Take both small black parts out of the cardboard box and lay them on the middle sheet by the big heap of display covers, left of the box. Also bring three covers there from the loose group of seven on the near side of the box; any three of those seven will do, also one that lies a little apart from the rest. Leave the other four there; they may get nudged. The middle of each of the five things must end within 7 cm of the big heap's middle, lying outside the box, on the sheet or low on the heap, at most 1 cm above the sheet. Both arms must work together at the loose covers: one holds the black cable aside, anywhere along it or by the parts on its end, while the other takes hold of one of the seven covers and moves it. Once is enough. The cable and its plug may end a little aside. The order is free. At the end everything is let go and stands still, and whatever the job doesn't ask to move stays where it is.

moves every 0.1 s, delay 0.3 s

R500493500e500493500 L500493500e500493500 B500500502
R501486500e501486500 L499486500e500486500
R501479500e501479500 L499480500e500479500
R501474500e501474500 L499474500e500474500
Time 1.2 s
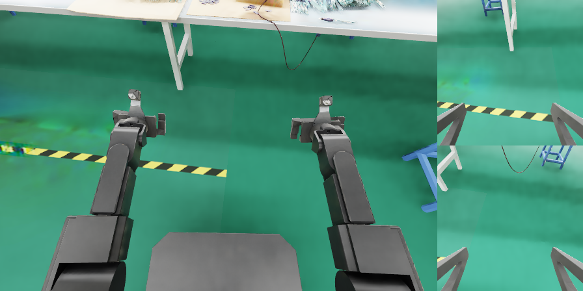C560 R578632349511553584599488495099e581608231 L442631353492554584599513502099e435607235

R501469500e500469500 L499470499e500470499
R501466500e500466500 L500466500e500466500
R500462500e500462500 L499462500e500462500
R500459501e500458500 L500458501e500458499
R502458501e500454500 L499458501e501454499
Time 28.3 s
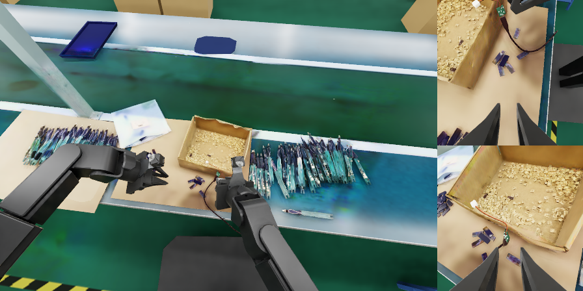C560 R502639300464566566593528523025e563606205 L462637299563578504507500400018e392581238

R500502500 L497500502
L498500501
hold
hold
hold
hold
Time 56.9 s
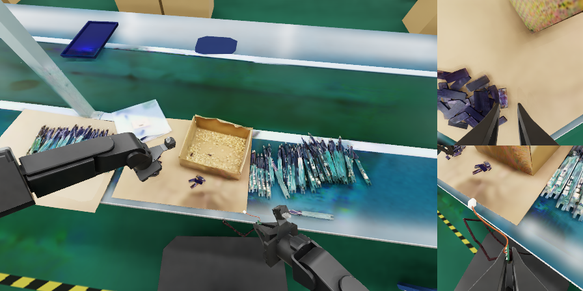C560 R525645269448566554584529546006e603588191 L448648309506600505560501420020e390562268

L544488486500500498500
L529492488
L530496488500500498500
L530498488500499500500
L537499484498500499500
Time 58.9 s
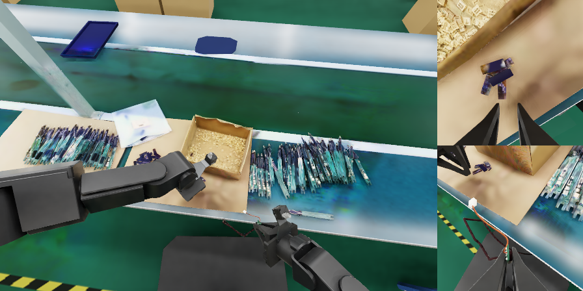C560 R525645269448566554584529546006e603588191 L479650296504600503565500424020e406576274

L499499506
L499498505
L500498503
hold
hold
hold
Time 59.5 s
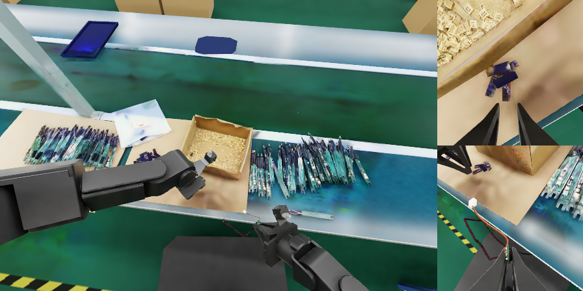C560 R525645269448566554584529546006e603588191 L478650297504600504565500424020e406575274

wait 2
L500503501500501500500
L500505502501503499500
L499506501
L498505499
L498504499
L499503498
L500502498
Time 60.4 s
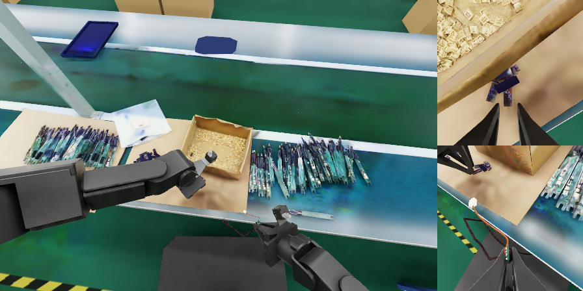C560 R525645269448566554584529546006e603588191 L479651299505600505564500423020e407575275

L500501498
L500501498
L500501498
L500501498
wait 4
L501501499
L501502498
L501502499
L500502499
L499503499
L499503499
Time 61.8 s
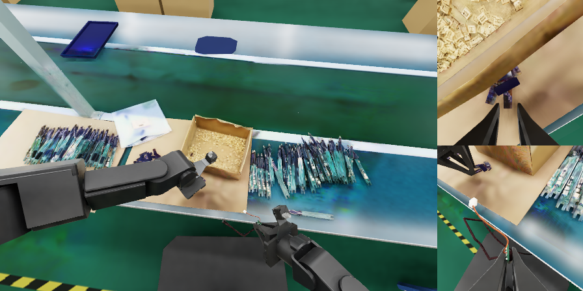C560 R525645269448566554584529546006e603588191 L479652298505600505564500423020e407575275

L499503499
L500502498
L500502498
L500502498
L499502497
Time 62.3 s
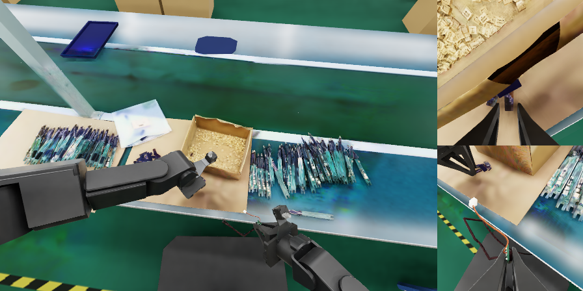C560 R525645269448566554584529546006e603588191 L479653299505600505564500423020e407576275

L500501498
hold
hold
hold
hold
hold
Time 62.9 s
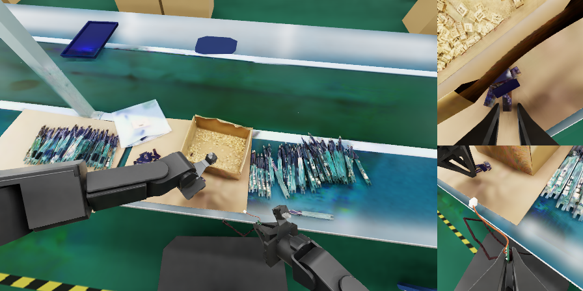C560 R525645269448566554584529546006e603588191 L479653298505600505564500423020e407576275

hold
L500500500
hold
hold
hold
hold
L500500500
L500501500
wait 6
L499500500499499501495
L499500500499499501495
L500500500500500500495
L500500500500500500495
L499500499500500500495
L500500499500500500495
L499500499499500500495
hold
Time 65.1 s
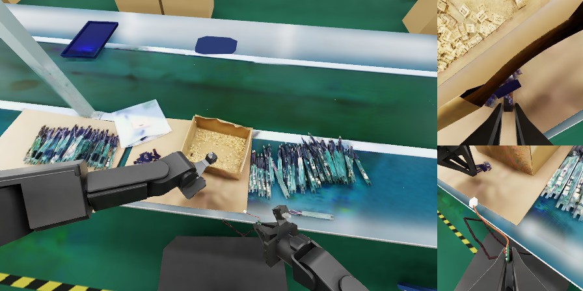C560 R525645269448566554584529546006e603588191 L479653299505600505564501423012e408576275

hold
hold
L496493497
L492486494
L492472496500503500500
L491462501501505499500
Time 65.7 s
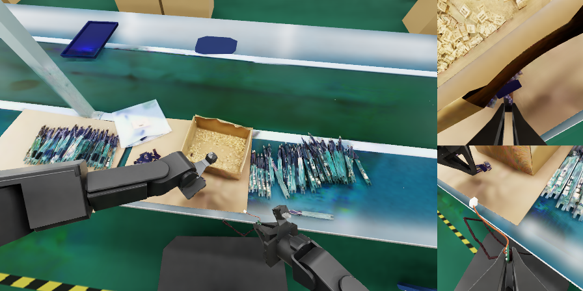C560 R525645269448566554584529546006e603588191 L479653299505600505564501423008e407576275

L495461507502504498500
L489470518502507498500
L480480524501511499500
L471486530502508501500
R498497504500501500494 L467493533502505502500
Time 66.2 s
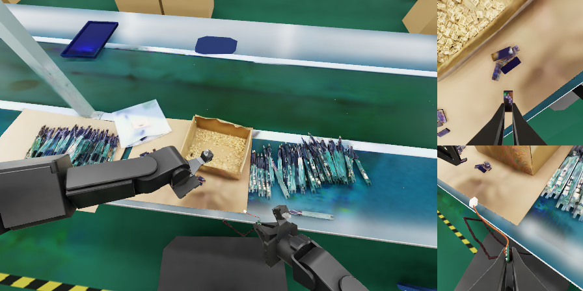C560 R525645269448566554584529546006e603588191 L475644296504600502559499419008e402570275

R495495507 L468499532501504502500
R491491512501502500494 L467500535501503502500
R493490511 L475498525
R490486515502503501494 L475499524501502502500
R488484519501504500494 L475500525500507501500
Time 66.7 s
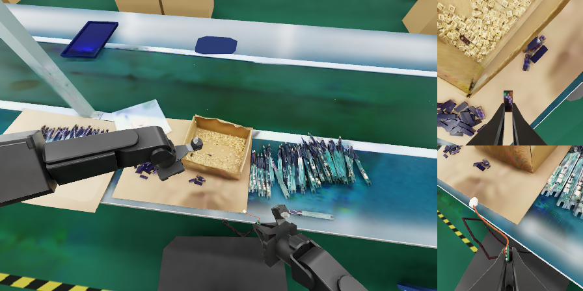C560 R525645270449568553585529544006e601590191 L464641309506600501543499410008e396560279

R481478525503505501494 L466500535501505502500
R485481519503503502494 L474498527502501502500
R484483518502503502494 L474500523501502503500
R482482523502505501494 L474502524500507501500
R473475532504506503494 L468502534502505503500
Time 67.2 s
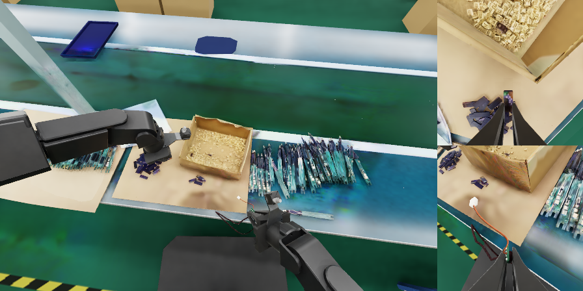C560 R519639278453568557588529539006e593595194 L454642321505600501536499407008e396554282

R469480532504505503494 L474506530502502503500
R470487531503505502494 L486513519501502501500
R469492528502505502494 L491516512501502501500
R470499527502505502494 L493513508
R472504524501505501494 L496509505
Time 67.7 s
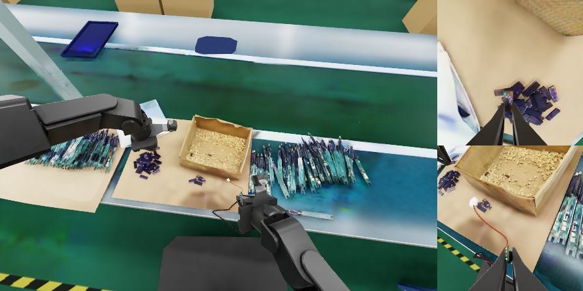C560 R512636287459568561591528531006e582601199 L444645329504600500526499403008e397551286

R477506521501504500494 L499507502
R482501514 L501505500
R489503511
R492505512
R490504512 L500498501
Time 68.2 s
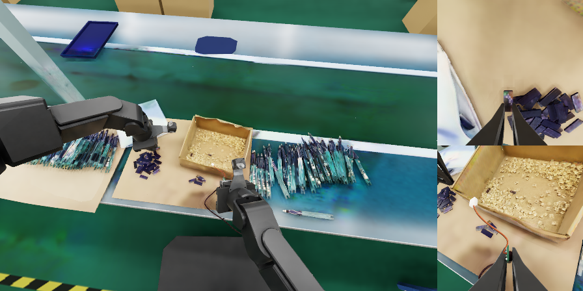C560 R501638298464568564593528523006e567606207 L443651332503600501525501403008e401553288

R490501511 L500498501
R491499510 L500498501
R493497509 L500498501
R494496508 L500498501
R494497508502501502494e502501512
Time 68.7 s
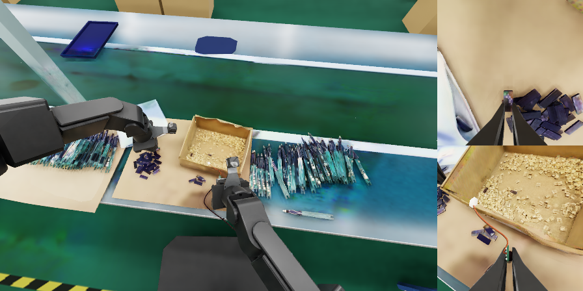C560 R499643301465569564594527523006e564607211 L442652332503600501525500403008e401554288

R493499509e502501513
R493498508503498501494
R499497506
R500496504
R500494505
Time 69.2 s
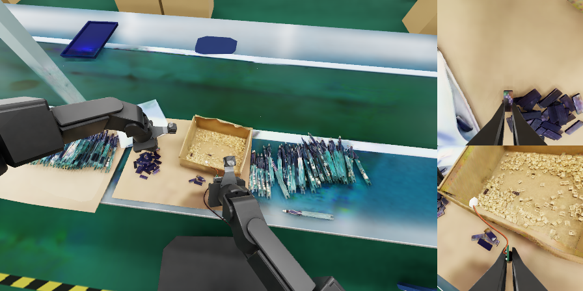C560 R497645303465568564593528521006e564607213 L442652332503600501525501403008e401554288

R500495505
R500494505
R500495504
R500496503
R499497502
R500498501
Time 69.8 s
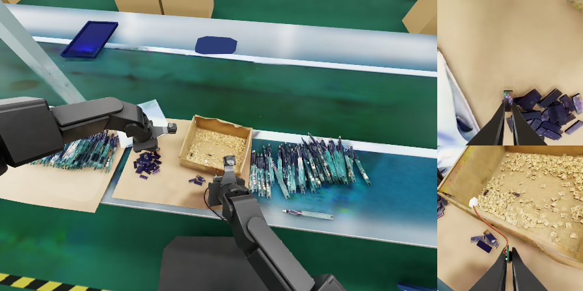C560 R497645303464567565593528522006e564607214 L442652332503600501525500403008e401554288

R500498501
hold
hold
R500499500500500500521 L501500500500500500518
R500499500500500500521 L501500500500500500518
R500499500500500500517 L500500500500500500512
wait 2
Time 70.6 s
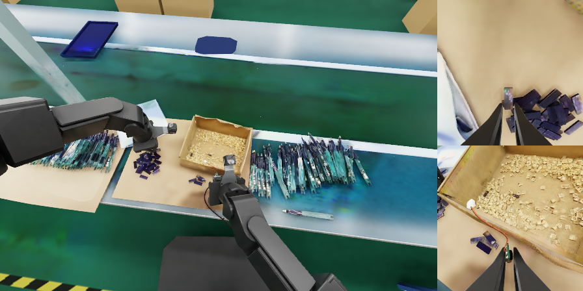C560 R497645304464567565593528522024e565607215 L443651332503600501525500403024e401554288

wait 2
R501497498 L499490500
R503495496 L500480500
R505493492 L505469500499502502500
R506493489 L507461504500504504500
R506495487 L512464505501505502500
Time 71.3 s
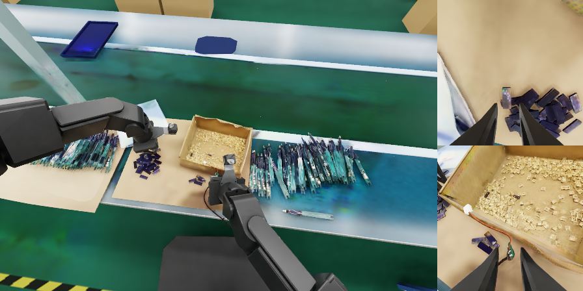C560 R497643304463566565593529523025e565607214 L443650330502600500524499403025e401552288

R508493487 L517467502500507504500
R510490486 L516467499498509508500
R510490486 L519469502499509506500
R512488484 L529475501499511507500
R515485483 L536481495497512510500
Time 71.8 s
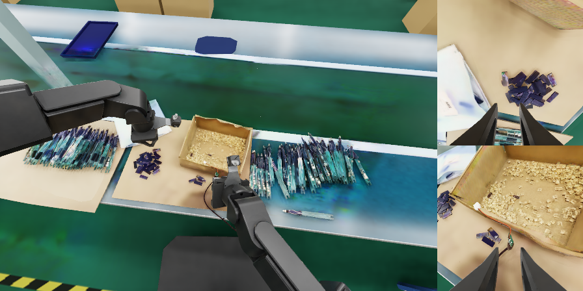C560 R499639300463566565593529523025e567607211 L445635331491600499517500401025e400547290

R513488486 L533487496498510506500
R513490489 L534494497499509505500
R514489489 L531499495498509508500e535490525
R516490488 L534501495497509507500e540487527
R516491489 L534501500499511510500
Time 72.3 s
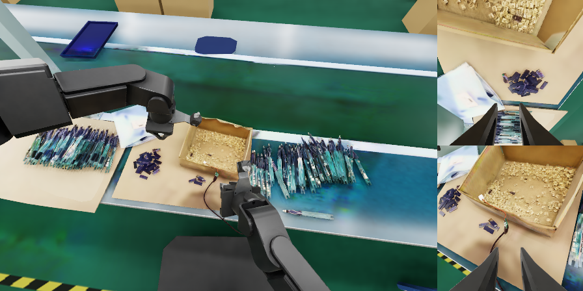C560 R505633294463566565593529523025e573605205 L457625330476597499500499400025e409544298

R517490491 L532506498498509511500
R514492492 L525509498498506509500e544494518
R513494492 L516520499499502504500e536496513
R511495493 L502526506501501504500
R512495493 L498530506501498503500
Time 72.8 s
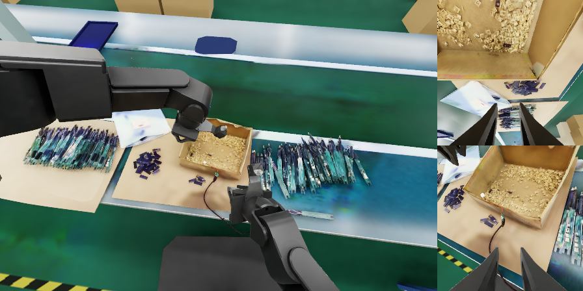C560 R510628290463566565593529524025e578603201 L473627327462593501483494402025e426542307

R509498495 L497523501499498503500
R507498495 L499521497e518502503
R507499496 L498518502e517498504
R507499495 L494515505
R507501495 L495511507
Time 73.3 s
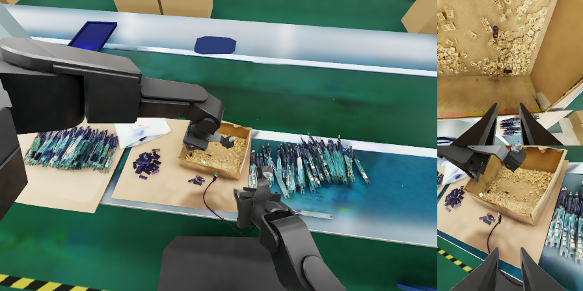C560 R513625288463566565593528524025e581601198 L477637327460592501481493402025e437544310

R506501496 L496510505
R505501496 L497509502
R505501497 L498510500
R505501496 L497509500
R506501496 L496510500
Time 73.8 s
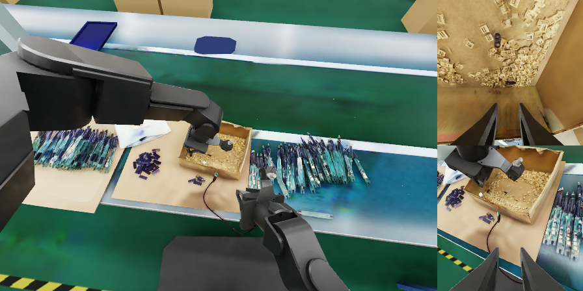C560 R515624287463566565593528524025e582600197 L476643328459591501482493402025e442545310

R506501496 L496510501
R505501496 L497508501
R504502497 L498504501
R503503497 L498502501
R503503497 L499502500
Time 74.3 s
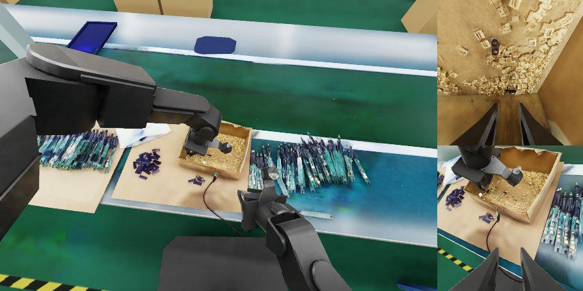C560 R516623287463566566593528524025e583600197 L476646328459591501482493402025e443547310

R503503497 L499502500
R502502498 L499502500
R501501499 L499502500
hold
hold
hold
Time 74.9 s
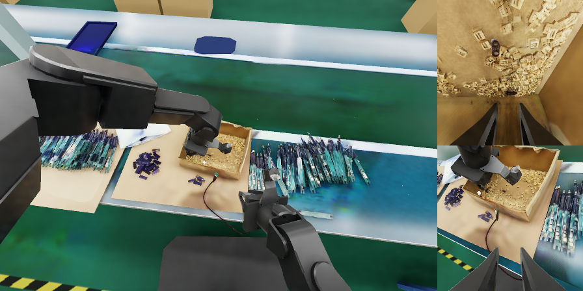C560 R516623286463566565593528523025e583600196 L475647328459591501482493402025e444548310

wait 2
L500502498
L500504497
L500504496
L500503498
L500503501
L500503501
L500503500
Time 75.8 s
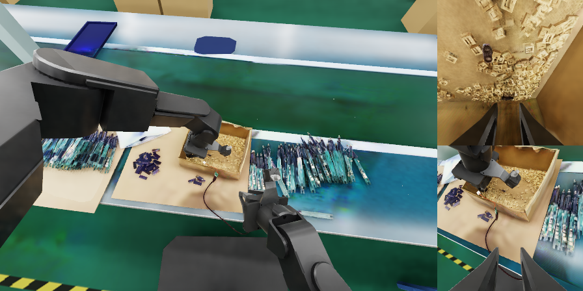C560 R516623286464567565593528523025e583600196 L475649327458591501482493402025e444549309

hold
L500501501e497504498
L500501501e497504498
L502502500
hold
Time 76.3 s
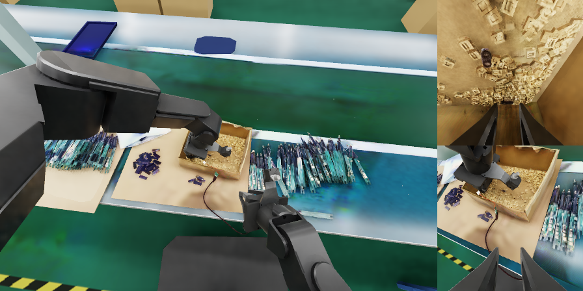C560 R516623286464567565593528523025e583600196 L475650327458591501482493402025e444550309

L500498503
L500498502
L500498502
hold
hold
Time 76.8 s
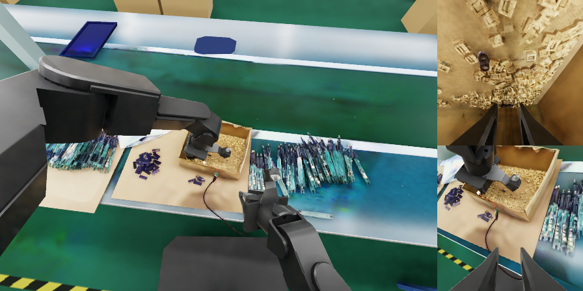C560 R516623286464567565593528523025e583600196 L475651327458591501482493402025e444551309

hold
hold
L500500500
hold
hold
hold
hold
hold
hold
hold
L500500500
L500501500
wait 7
L500501499501500500495
L500501500501500500495
L502501498500500499495
L502500498499500499495
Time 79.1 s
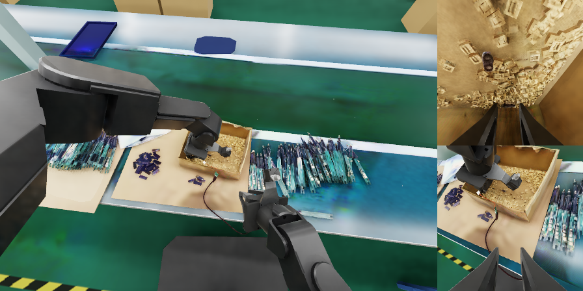C560 R516623286464567565593528523025e583600196 L475651327458591502482493402024e444551309

L501500498499500500495
L501500499500500500495
L500500499500500500495
L500500499500500500495
hold
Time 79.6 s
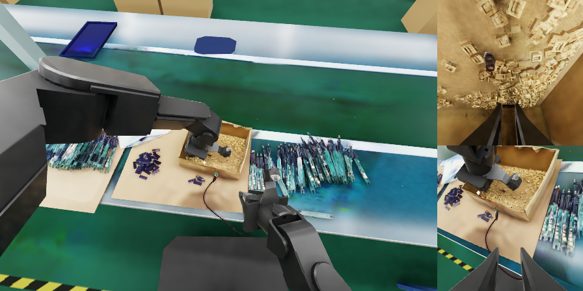C560 R516623286464567565593528523025e583600196 L475651327458591502482494402015e444551309

L501500499500500500508
L502491499
L503482498
L507462500
L505446505
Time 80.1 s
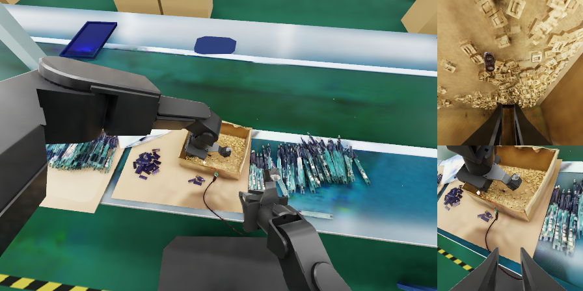C560 R516623286464567565593528523025e583600196 L475651327458591502482494402013e444550309

L498439510503500496500
L492443505502500495500e472451506
L477463499501497491500e461459498
L467478501503496488500
L468490498502495491500
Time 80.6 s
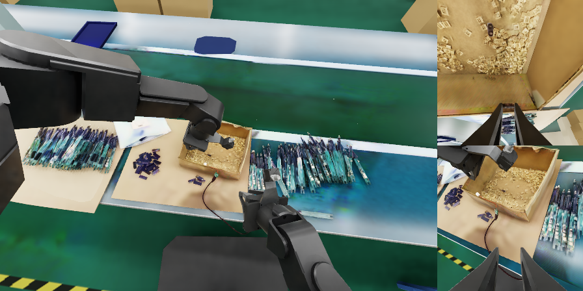C560 R516623286464567565593528523025e583600196 L476633325460592500484493402013e435541310

L469498496501494490500
L475501498502495485500
L477500498501495490500
L474511499501493492500
L485521500502494486500
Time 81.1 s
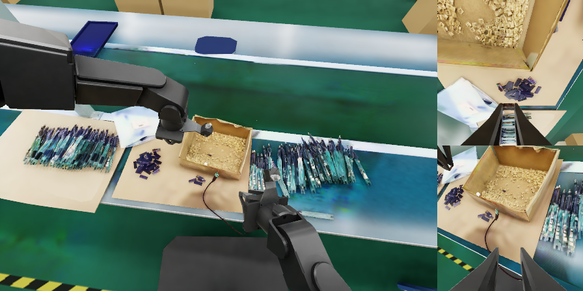C560 R516623286464567565593528523025e583600196 L463626325479598500491498400013e416531305

L485517499501495491500
L477520503501493494500
L487523507502494491500
L485525505501493492500
L484523503501495497500
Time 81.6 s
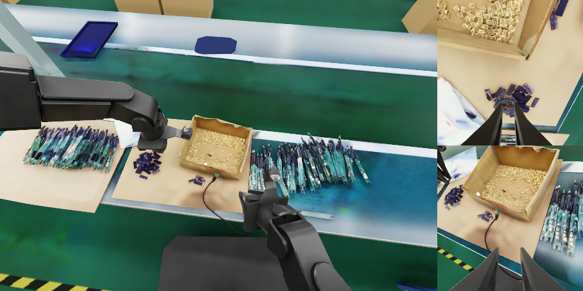C560 R516623286464567565593528523025e583600196 L455634322499600499499499400013e404535297

L487516507502496500500
L493512508
L495511507
L497509507501499500500
L499505507e502506499
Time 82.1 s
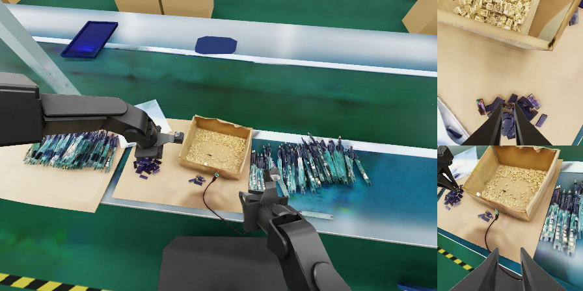C560 R516623286464567565593528523025e583600196 L451645322510600499505499400013e402541294

L497504506e501505499
L499505506
L498506506
L499506506
L499504505
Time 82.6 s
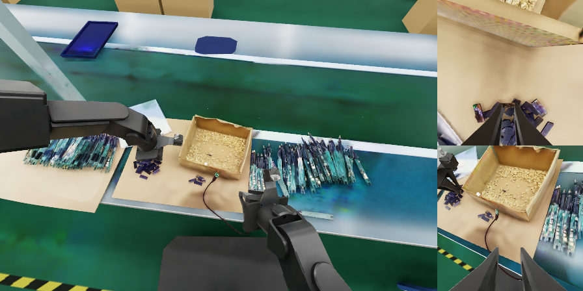C560 R516623286464567565593528523025e583600196 L450649322511599500507499400013e403544294

L498501506
L498499506
L499499506
L499499505
L500499505
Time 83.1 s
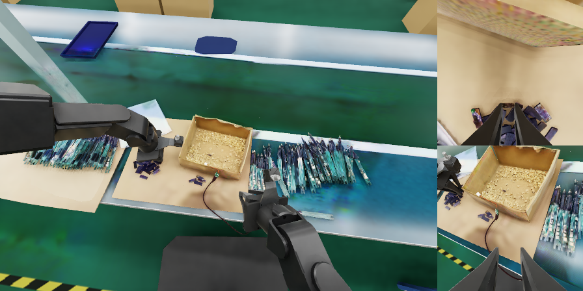C560 R516623286464567565593528523025e583600196 L451651323511599500507499400013e404545294

L500498503
L500499503
hold
hold
hold
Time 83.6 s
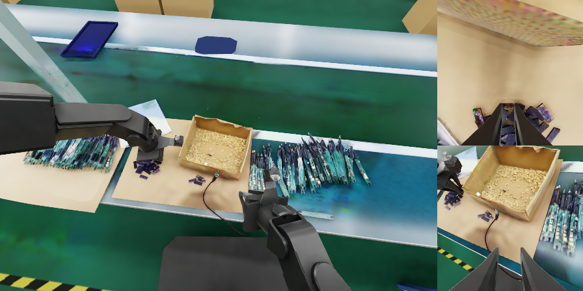C560 R516623286464567565593528523025e583600196 L450651324510600500507500400013e404545294

hold
L500499500500500500514
L500499500500500500507
hold
hold
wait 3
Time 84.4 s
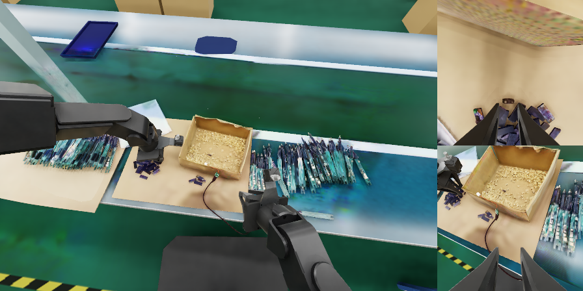C560 R516623286464567565593528523025e583600196 L450651324510599500507500400021e404545294

L500491499
L500481500
L509464501500503499500
L514451503501505500500
L527446503501509500500
L537447502501513500500
L540464501501513500500e511490511
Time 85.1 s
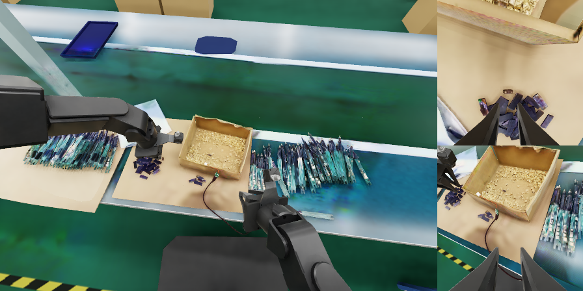C560 R516623286464567565593528523025e583600196 L451644324507600500505500400020e403541295

L546477501501511499500e519499514
L545486498499510499500
L542494496499510500500
L540498500500509501500
L539500501500508502500
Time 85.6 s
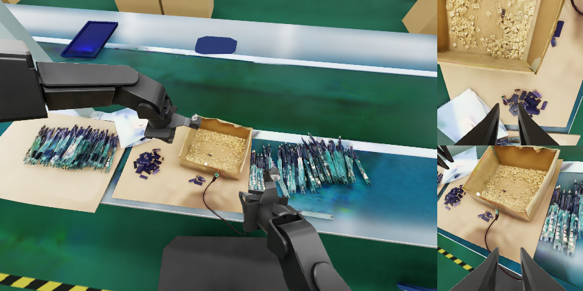C560 R516623286464567565593528523025e583600196 L466626326504600501488501401020e407534300

L523500502500504502500
L521505503500504501500
L523510504500505502500e526511508
L531513504500507503500e534515509
L525524499499504501500
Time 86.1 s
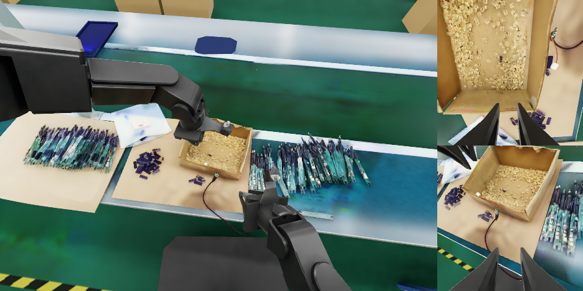C560 R517623286464567565593528523025e583600196 L484626325502600500473500404020e423537307

L510533500
L498535500
L496524502
L498519501
L499517501
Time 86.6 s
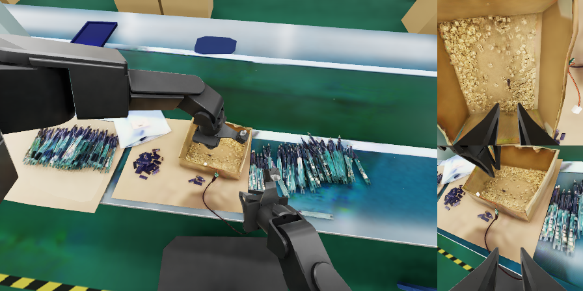C560 R517623286464567565593528523025e583600196 L494635326501600501467501406020e433543309

L496519499
L496517498
L497513499
L498509499
L498509499
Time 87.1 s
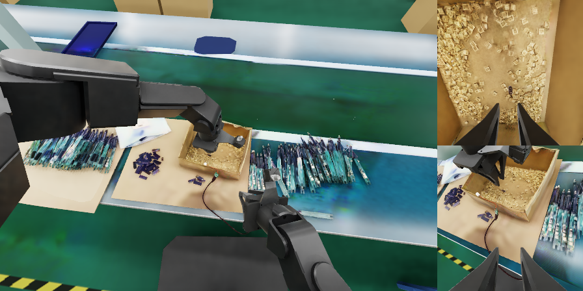C560 R516623286464567565593528523025e583600196 L493644327500600501468501405020e436547308

L498509499
L498510499
L497510499
L497508498
L498505498
